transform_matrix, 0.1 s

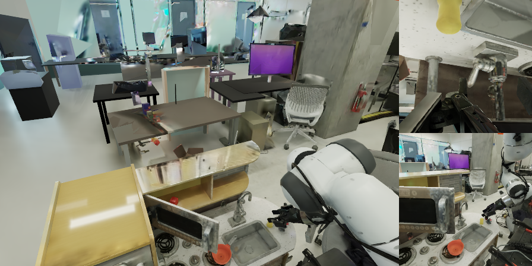R 590 -133 125, 67 40 -63, -51 86 0, 58. Camera 37 474 991, 82 -32 -47, -36 -93 0
matrix: -0.537 -0.512 0.670 0.590 -0.323 0.859 0.397 -0.133 -0.779 -0.004 -0.627 0.125; gripper: 0.058

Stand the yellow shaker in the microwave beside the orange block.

matrix: -0.588 -0.484 0.648 0.586 -0.321 0.875 0.361 -0.187 -0.742 0.004 -0.670 0.061
